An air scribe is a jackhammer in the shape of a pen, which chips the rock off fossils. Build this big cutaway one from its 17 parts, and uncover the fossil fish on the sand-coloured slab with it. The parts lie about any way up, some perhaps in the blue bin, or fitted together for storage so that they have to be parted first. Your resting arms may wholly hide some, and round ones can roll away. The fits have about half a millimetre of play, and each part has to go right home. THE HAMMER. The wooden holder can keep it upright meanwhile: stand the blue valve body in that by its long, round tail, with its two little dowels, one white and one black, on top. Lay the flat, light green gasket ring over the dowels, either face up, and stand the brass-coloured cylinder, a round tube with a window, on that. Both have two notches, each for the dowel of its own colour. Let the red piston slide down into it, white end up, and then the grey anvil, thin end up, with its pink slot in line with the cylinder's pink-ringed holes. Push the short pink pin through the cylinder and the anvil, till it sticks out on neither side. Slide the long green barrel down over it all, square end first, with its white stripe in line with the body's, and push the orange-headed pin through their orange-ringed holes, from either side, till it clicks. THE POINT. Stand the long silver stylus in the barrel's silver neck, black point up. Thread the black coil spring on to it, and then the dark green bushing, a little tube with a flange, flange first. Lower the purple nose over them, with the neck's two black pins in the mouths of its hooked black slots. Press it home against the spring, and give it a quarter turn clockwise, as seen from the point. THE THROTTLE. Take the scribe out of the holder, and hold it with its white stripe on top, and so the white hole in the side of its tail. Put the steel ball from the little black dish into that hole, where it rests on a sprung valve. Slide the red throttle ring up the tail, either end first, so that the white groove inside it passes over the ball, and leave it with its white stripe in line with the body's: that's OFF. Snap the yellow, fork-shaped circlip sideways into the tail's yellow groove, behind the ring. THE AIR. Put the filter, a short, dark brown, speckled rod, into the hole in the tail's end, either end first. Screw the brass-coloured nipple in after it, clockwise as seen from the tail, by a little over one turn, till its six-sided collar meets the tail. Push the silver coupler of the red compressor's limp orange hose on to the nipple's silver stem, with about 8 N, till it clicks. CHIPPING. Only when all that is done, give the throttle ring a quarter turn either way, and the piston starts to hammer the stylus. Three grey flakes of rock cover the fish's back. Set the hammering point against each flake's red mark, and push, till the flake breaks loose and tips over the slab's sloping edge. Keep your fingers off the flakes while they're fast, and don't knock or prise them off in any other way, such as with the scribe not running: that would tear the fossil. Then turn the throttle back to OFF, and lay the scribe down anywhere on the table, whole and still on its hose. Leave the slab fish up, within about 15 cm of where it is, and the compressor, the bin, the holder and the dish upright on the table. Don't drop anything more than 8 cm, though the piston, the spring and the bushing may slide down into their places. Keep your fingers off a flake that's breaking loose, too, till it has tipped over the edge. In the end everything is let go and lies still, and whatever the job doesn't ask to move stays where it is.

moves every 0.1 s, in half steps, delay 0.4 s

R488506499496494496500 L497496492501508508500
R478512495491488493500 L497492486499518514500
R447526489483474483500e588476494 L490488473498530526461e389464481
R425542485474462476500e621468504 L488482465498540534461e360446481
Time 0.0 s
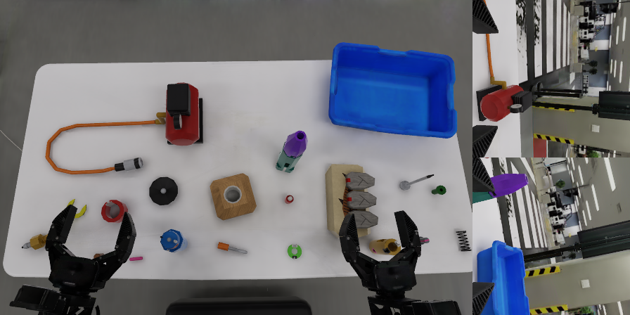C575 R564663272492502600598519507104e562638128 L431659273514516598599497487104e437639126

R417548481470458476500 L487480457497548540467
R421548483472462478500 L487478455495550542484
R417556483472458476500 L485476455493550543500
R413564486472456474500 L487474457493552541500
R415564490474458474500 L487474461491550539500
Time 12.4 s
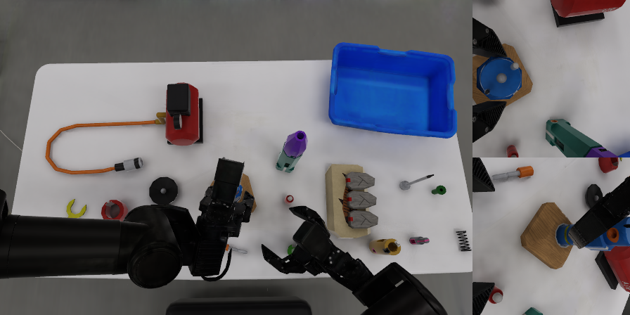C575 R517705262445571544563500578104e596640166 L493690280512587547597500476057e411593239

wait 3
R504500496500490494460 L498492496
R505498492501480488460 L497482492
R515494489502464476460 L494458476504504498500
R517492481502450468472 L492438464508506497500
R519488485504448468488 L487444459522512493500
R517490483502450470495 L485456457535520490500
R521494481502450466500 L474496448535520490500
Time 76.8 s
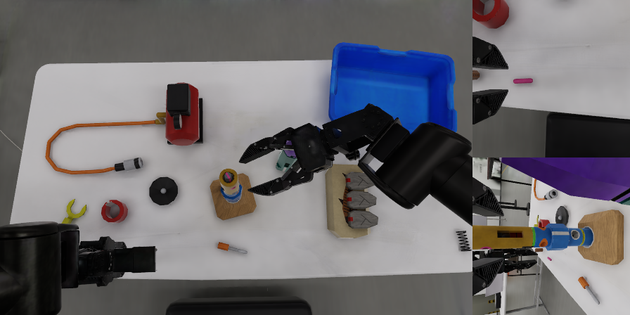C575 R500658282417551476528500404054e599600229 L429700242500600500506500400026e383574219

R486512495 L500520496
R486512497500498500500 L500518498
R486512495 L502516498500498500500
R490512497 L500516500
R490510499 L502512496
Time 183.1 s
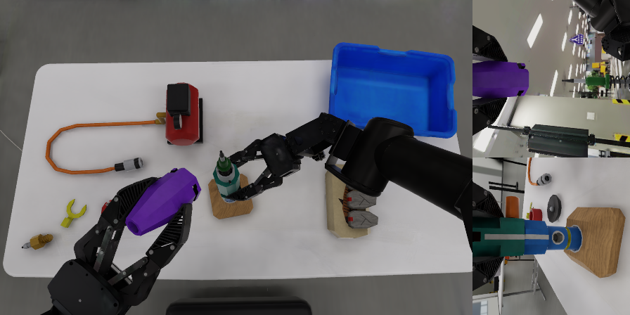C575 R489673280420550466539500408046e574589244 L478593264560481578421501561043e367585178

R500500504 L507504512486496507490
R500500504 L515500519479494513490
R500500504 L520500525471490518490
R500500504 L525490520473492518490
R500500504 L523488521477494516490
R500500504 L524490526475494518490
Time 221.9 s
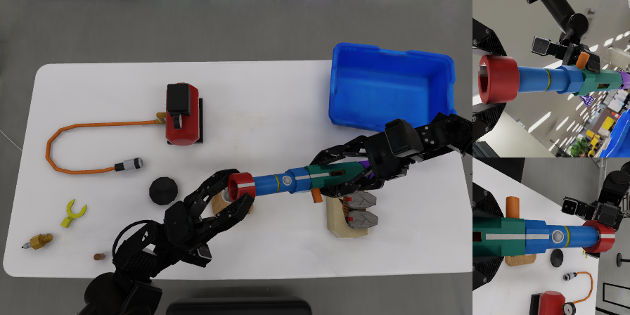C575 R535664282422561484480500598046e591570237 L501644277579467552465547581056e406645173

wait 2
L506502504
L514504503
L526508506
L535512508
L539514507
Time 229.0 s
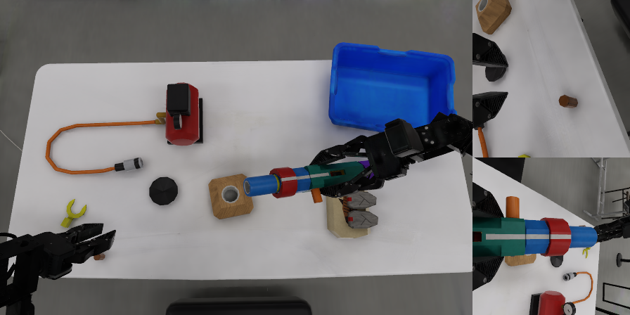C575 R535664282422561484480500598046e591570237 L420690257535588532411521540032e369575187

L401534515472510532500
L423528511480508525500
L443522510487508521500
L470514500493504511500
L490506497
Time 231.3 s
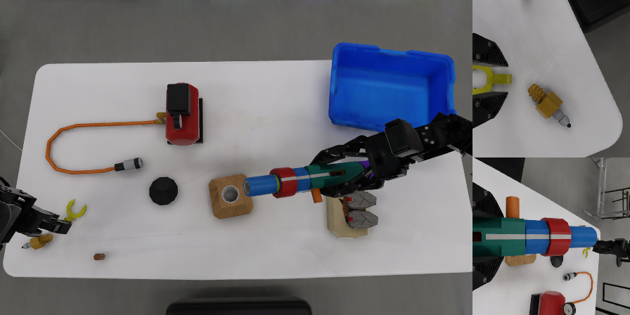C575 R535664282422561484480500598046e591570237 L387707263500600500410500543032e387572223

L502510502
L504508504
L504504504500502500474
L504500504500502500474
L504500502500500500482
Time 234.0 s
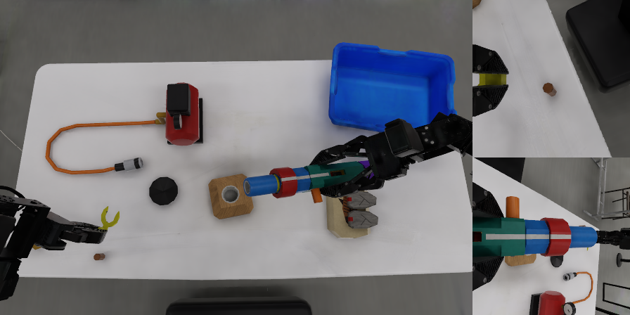C575 R535664282422561484480500598046e591570237 L420693256534594499413532537013e380567213

L593468486503492478490
L597470484500492476490
L603468485500492474490
L603468485500492476490
L603466487500492476490
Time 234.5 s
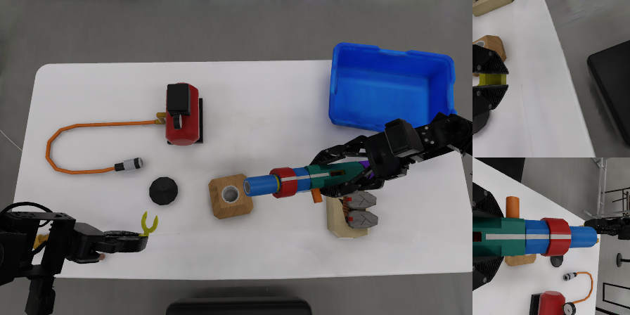C575 R535664282422561484480500598046e591570237 L447684251556583504421552532013e376569208

L604464491498492474490
L604464493498492474490
L612458497496490472490
L620452500494490468490
L621448508494490468490
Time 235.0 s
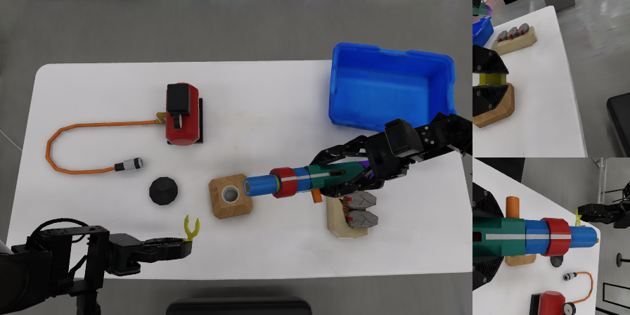C575 R535664282422561484480500598046e591570237 L473675249573568510432569526013e377573210

L615448514492490468490
L596452520492492472490
L576458525493492478490
L544474527495494486490
L519486521497498492490
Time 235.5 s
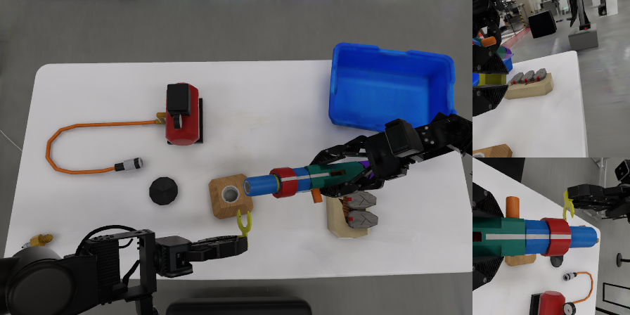C575 R535664282422561484480500598046e591570237 L502663251587547516451586516013e384579220

L505496512
L502498504
hold
hold
hold
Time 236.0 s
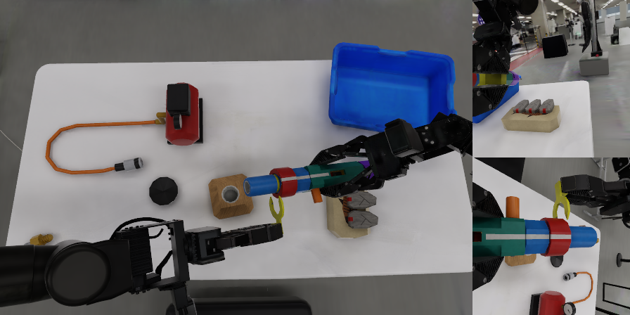C575 R535664282422561484480500598046e591570237 L516656257592535519463592510013e390583227

hold
L498498506
L497496512
L497496520
L498494524
L497494520
L497494516
L499496512
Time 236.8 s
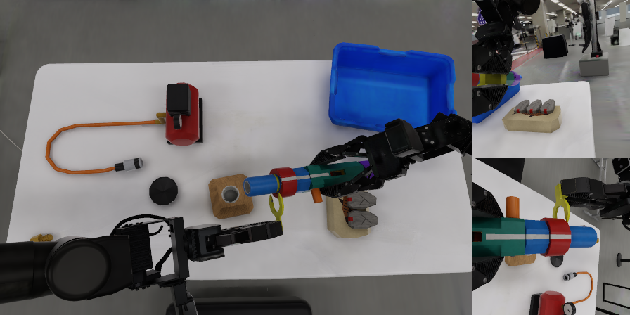C575 R535664282422561484480500598046e591570237 L516656258592535518463593509013e391582227

L499496512
L499496514
L497496514
L497496514
L497496514
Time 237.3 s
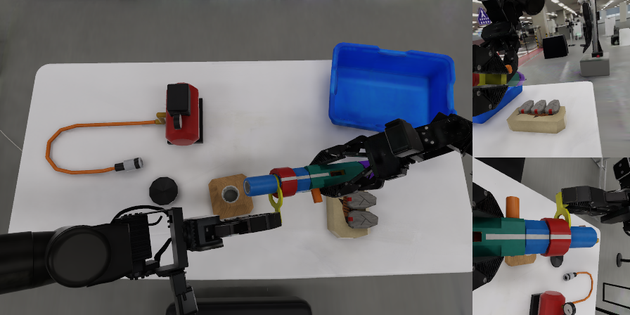C575 R535664282422561484480500598046e591570237 L515655261592535518463593509013e391582228

L499496516
L499498516
L497498514
L495496514
L495496516
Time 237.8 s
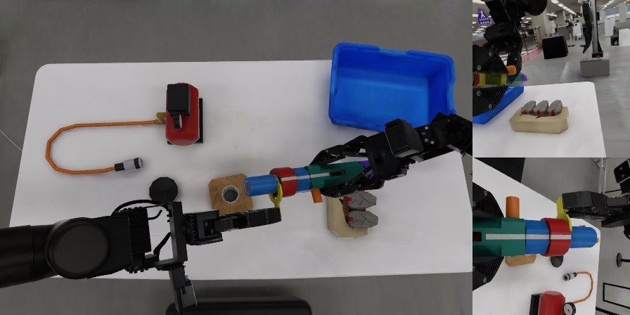C575 R535664282422561484480500598046e591570237 L515655264592535518463593509013e392581228

L495498516
L497498514
L499498512
L498500504
L498500498
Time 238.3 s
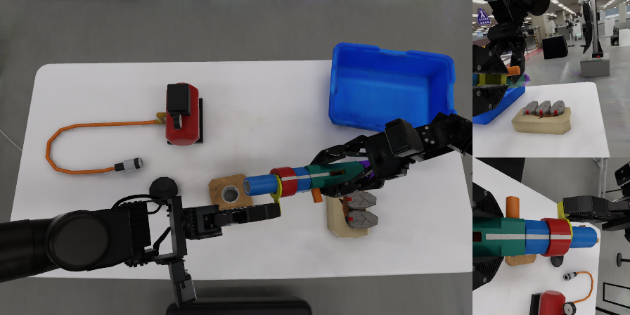C575 R535664282422561484480500598046e591570237 L515654266592534518464593509013e393581229

hold
hold
hold
hold
L498500502500502502514
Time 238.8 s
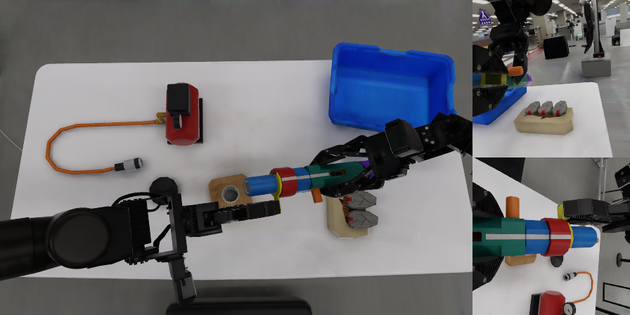C575 R535664282422561484480500598046e591570237 L515654267592534518464593509013e393580229

L498500502500502502513
L500500502500500500511
hold
hold
hold
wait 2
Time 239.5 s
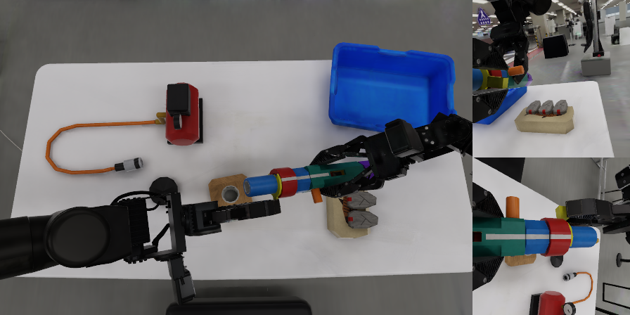C575 R535664282422561484480500598046e591570237 L514654267592535518463592510025e392580229

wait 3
L492498499
L482494497
L457488493
L439482490500500504500
L417498481497498512508
L402512476497496520508
L402524472494494524506
L410528474494494524500
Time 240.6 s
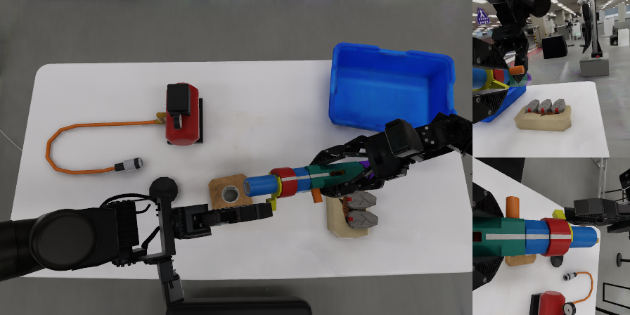C575 R535664282422561484480500598046e591570237 L509653265592535517463592509025e389579225

L410532474494494526500
L406536474492494529500
L404536476492494531500
L400538477492494533500
L400538477490494533500
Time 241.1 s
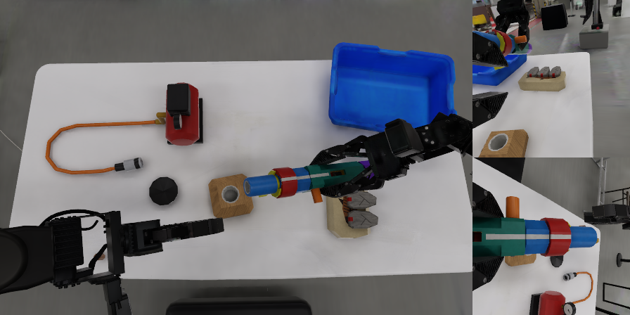C575 R535664282422561484480500598046e591570237 L485659258582554518445583502032e376575208

L401540481490492533500
L397544483490492535500
L393548481490492537500
L399546485490492537500
L407544486490492535500
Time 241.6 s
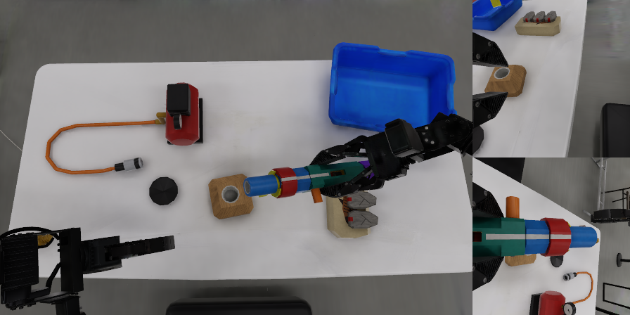C575 R535664282422561484480500598046e591570237 L459670250561578515423563491033e370577193

L409546488488494535500
L407550488488494537500
L411548490488492537500
L419546489488492535500
L441536494490496527500
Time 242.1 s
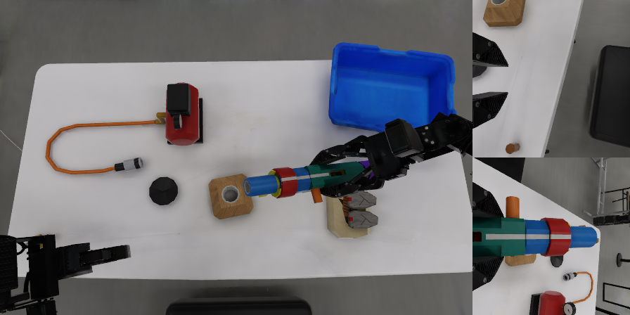C575 R535664282422561484480500598046e591570237 L430684245528596508407529480033e369579188

L457528493493498520500
L478514495497498510500e505502512
L494506496
hold
hold
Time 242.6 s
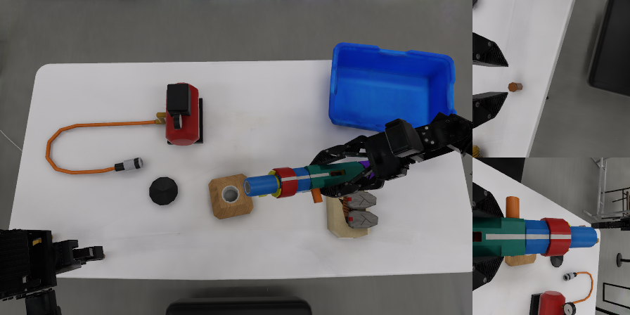C575 R535664282422561484480500598046e591570237 L413693243503600501404503474033e371576196

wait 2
L498510500500506502500
L498520500500514500500
L500530500500520500500
L498534498500520502500
L500530496500518502500
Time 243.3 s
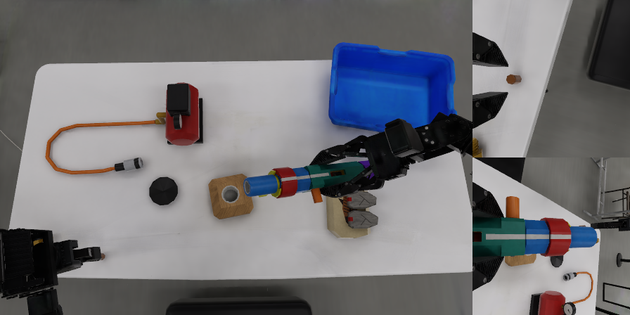C575 R535664282422561484480500598046e591570237 L411695243500600500404500474033e371576198

L500522498500514500500
L500518500500508500500
L498516500500506500500
L500516500
L500516500500504500500
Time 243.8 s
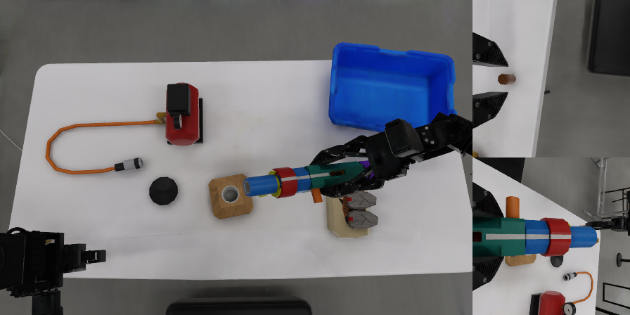C575 R535664282422561484480500598046e591570237 L412702243500600500401500489033e374575205

L500510500
L500506502
L500508502
L500506502500502500474
L500502500500502500474
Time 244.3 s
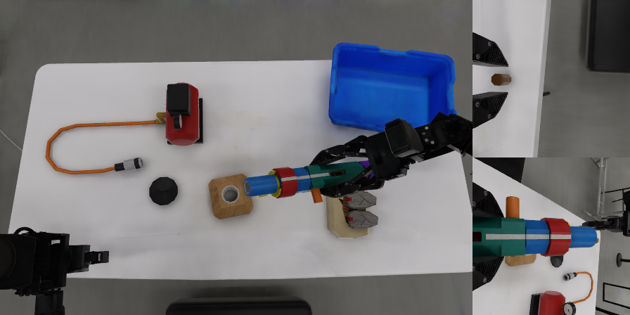C575 R535664282422561484480500598046e591570237 L411706242500600500400500493033e376576208

L500500502500500500482
L500500500500500500493
L500500500500500500493
L500500500500500500493
hold
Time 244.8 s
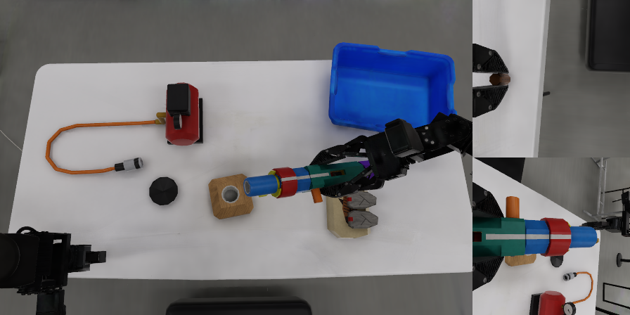C575 R535664282422561484480500598046e591570237 L411707243500600500400500494015e376577209

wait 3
L500494500
L500488500
L510466505502500496490
L519446509501500492490
L550434523503498480490
L576430535506496468490
L593428542507494461490
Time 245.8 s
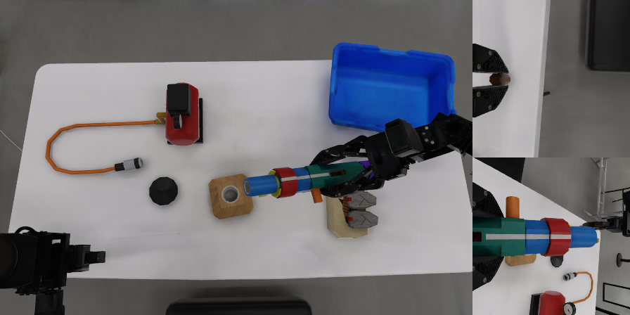C575 R535664282422561484480500598046e591570237 L412705242501600500400501494015e376576207

L595430544507494459490
L595430544507496457490
L593430542507496459490
L589434540505496462490
L585438537506496464490
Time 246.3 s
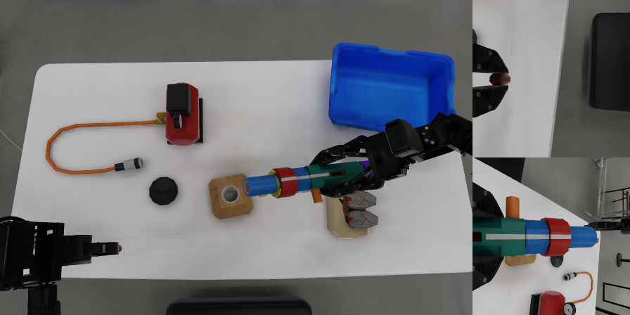C575 R535664282422561484480500598046e591570237 L429689248526597503404526492015e373573202

L586438534506496464490
L593434536505496460490
L595434538505496460490
L593436538503496460490
L595434536503496460490
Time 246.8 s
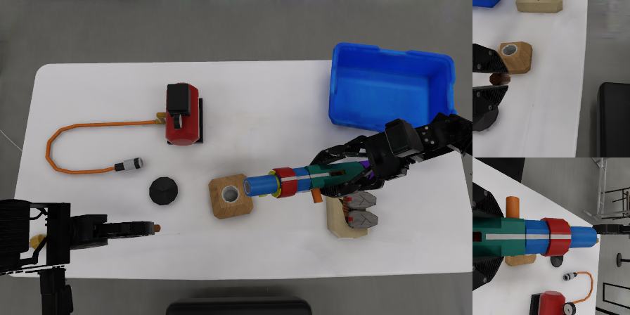C575 R535664282422561484480500598046e591570237 L453671258559580509420559491015e374572204

L593436538505496460490
L588444532506496464490
L582454529504496470490
L557474518501498480490
L535492510499500492490
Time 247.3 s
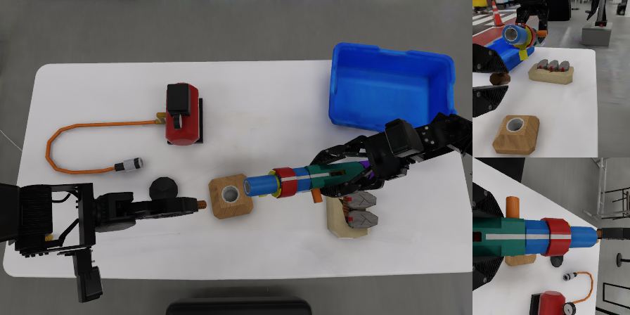C575 R535664282422561484480500598046e591570237 L481651269586548516452587492015e378573212

L514500505
L504498502
hold
hold
L504498502
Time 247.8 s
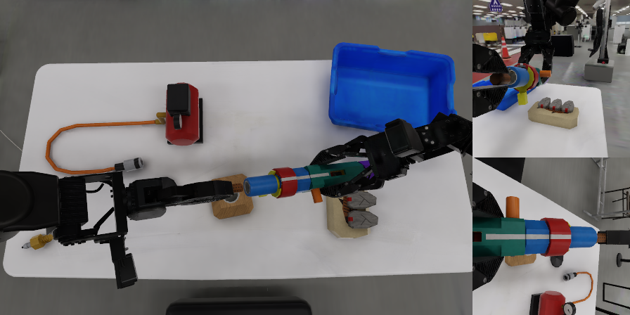C575 R535664282422561484480500598046e591570237 L493645274592535518466594493015e383575219

L506498502
L510500501
L510502499
L510504499
L510504501
L508502501
L506502502
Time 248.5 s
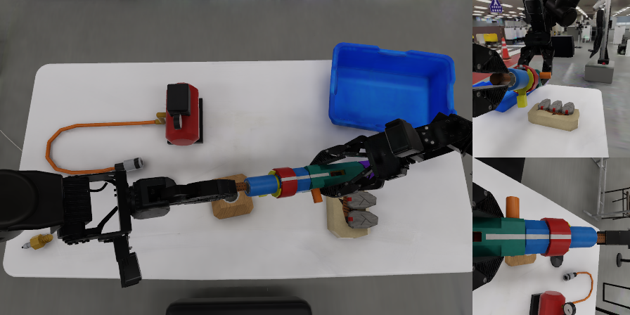C575 R535664282422561484480500598046e591570237 L495645274592535518466594493015e384575220

L504502502
hold
hold
hold
L504502504
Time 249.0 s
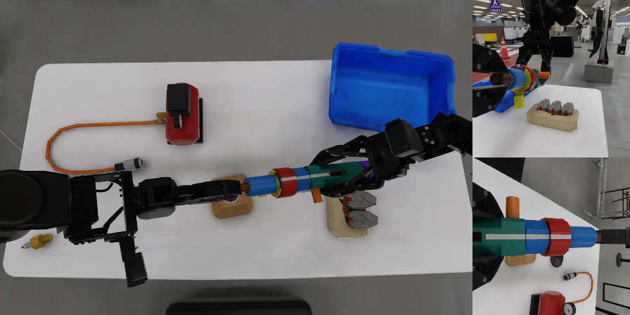C575 R535664282422561484480500598046e591570237 L497646274592535518466594493015e385575221

L510504503
L514504503
L510504501
L508502501
L510502503
L508502501
hold
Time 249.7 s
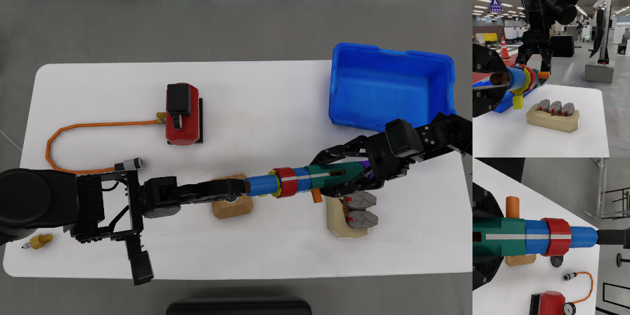C575 R535664282422561484480500598046e591570237 L499647274592535518466594493015e386575222

hold
hold
L500498500500502500514
L500498500500502500508
L500498500502500500506
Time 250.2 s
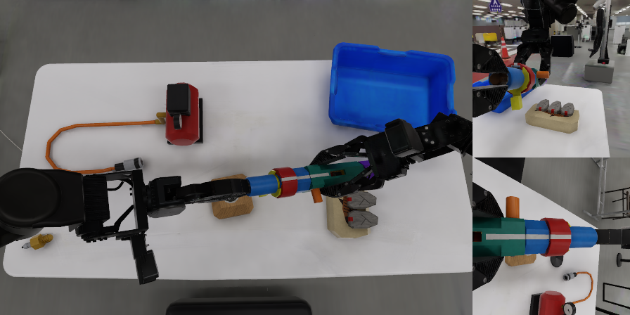C575 R535664282422561484480500598046e591570237 L500647275592535518466594493015e387576223

hold
hold
hold
L486496499
L478492497
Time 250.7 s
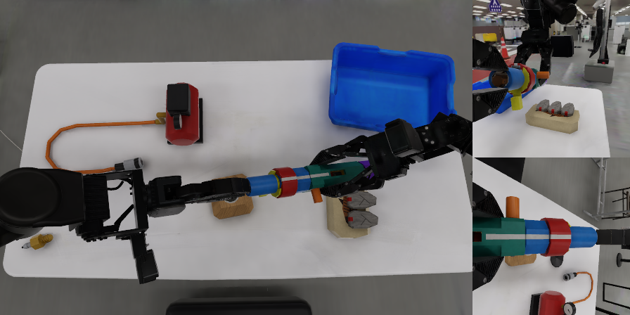C575 R535664282422561484480500598046e591570237 L500647275592535518466594493022e387576223

L478494497
L488500497500500500489
L494508498498500500489
L496508500498500500480
L498506498500500500485
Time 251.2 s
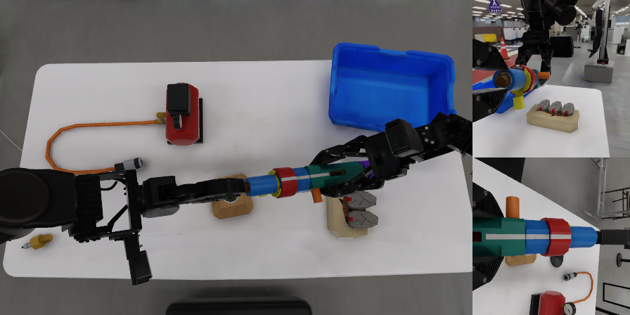C575 R535664282422561484480500598046e591570237 L497646274592535518466594494022e386575222

L500504496500500500493
L500504496
L500504498
L500504498
L502504500
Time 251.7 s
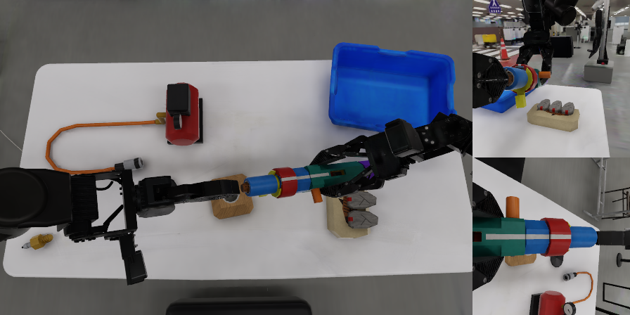C575 R535664282422561484480500598046e591570237 L496646274592534518466594494000e385575221

L502504500
L506502502
L510502503
L510502503
L508500501
L506498502
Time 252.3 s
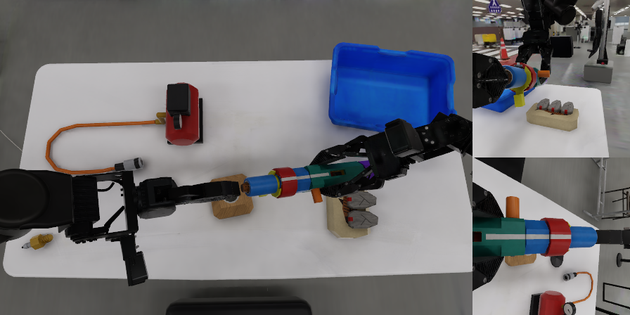C575 R535664282422561484480500598046e591570237 L497647274592534518466594494000e385575221

L504498500
L496498498
L490496499
L492496499
L498496500
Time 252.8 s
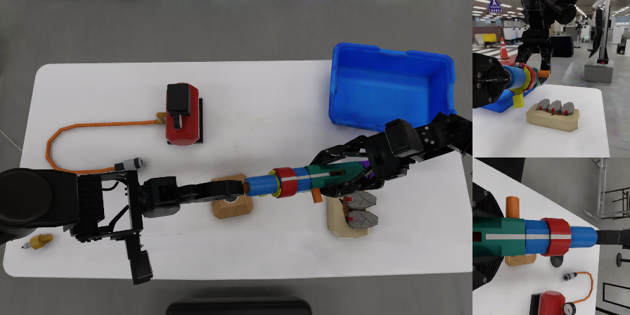C575 R535664282422561484480500598046e591570237 L498647275592535518466594494000e386576222

hold
hold
hold
hold
hold
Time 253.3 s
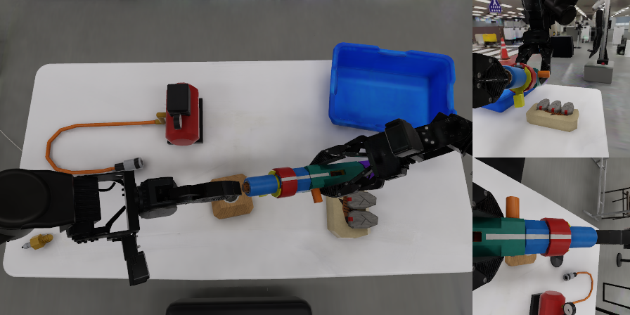C575 R535664282422561484480500598046e591570237 L497647274592534518466594493000e385576221

hold
L486494497
L472490496
L449492493496496500540
L435498490492492501540
L445500494492492501540
L449512493488490503528
L441522492482484503516
L439526490482482501508
L441524490482484501500
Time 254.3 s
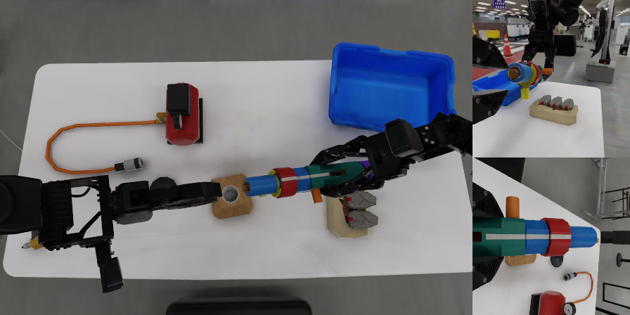C575 R535664282422561484480500598046e591570237 L486645272592536519466593489032e379575214

L439526490480484501500
L448522495484484501500
L447524493484484503500
L441526490480484503500
L439526492480482501500
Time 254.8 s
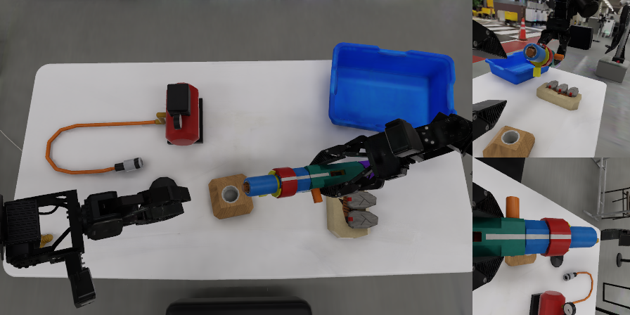C575 R535664282422561484480500598046e591570237 L472651269588541525466589471053e373577203

L437526494482482501500
L435528490480482503500
L437528492482482503500
L439526492482482501500
L435528492480482501500
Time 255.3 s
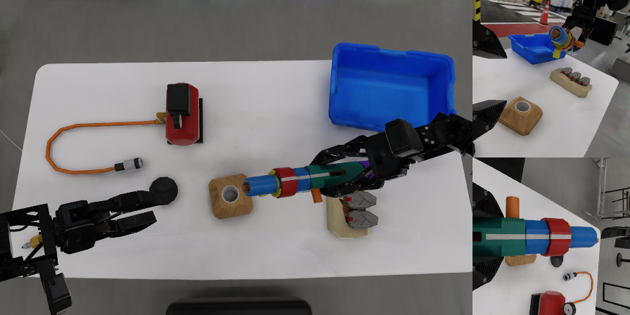C575 R535664282422561484480500598046e591570237 L457658267583548530470582451053e370580193

L437526492482482501500
L437526492482482503500
L437528490480482503500
L439526494482482501500
L437528492482482501500
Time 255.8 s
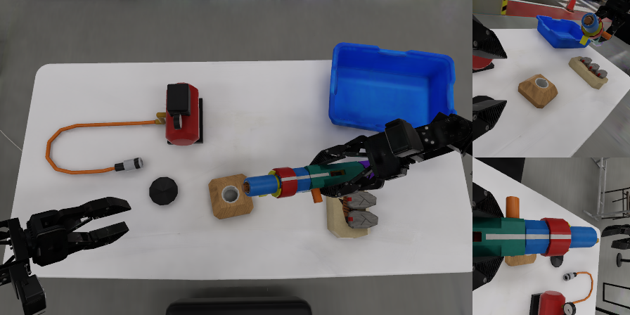C575 R535664282422561484480500598046e591570237 L441666264576556533476571434053e368584183

L433530488478482503500
L437530488480482503500
L437530492482482503500
L435530490480482503500
L435530488480482503500
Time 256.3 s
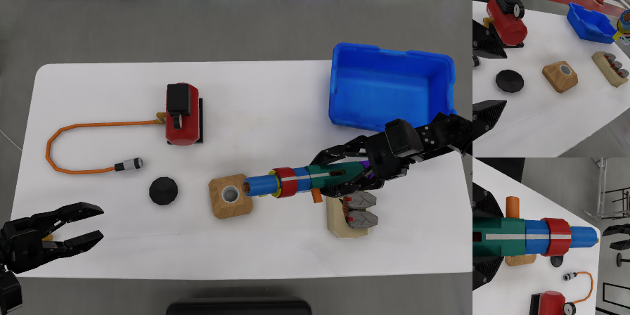C575 R535664282422561484480500598046e591570237 L425673261570564533486557419053e367587176

L435532488480482503500
L433534488480480503500
L437532488480482503500
L439530486480482503500
L435532486478482503500
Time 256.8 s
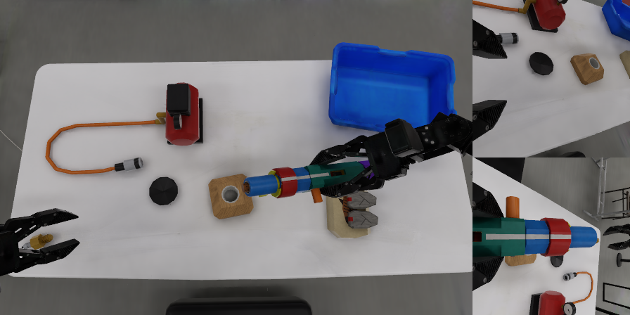C575 R535664282422561484480500598046e591570237 L409680258563571531498542409053e367588173

L447526487482486503500
L445528490484486503500
L439530488480482503500
L435534484478484503500
L443530486482486503500
